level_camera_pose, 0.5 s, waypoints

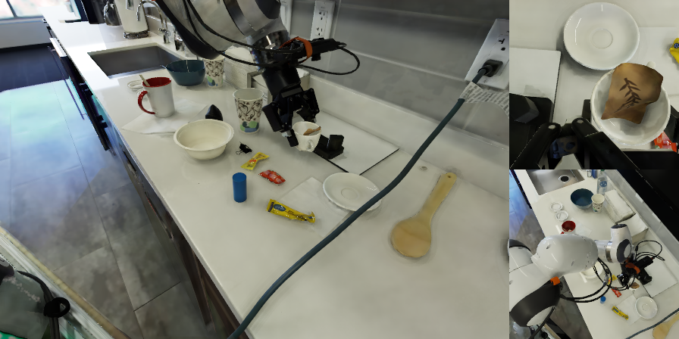R 111 299 472, 39 80 -46, -75 -2 -66, 61. Camera 393, 0 64 77, 100 0 0
R528575368539580454425498434061

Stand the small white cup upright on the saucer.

R534578365541578453425499434021
